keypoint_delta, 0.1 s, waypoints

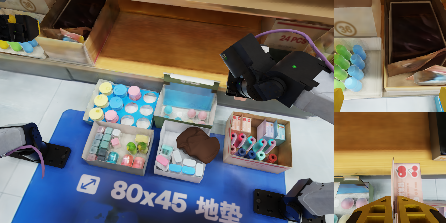R 210 487 354, 14 77 62, 98 -2 -19, 2. L -409 404 495, 17 57 80, 98 0 -21, 93. Camera 703, 0 88 47, 100 0 0

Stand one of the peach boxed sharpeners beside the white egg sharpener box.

R500497565500500498491501500 L500500500
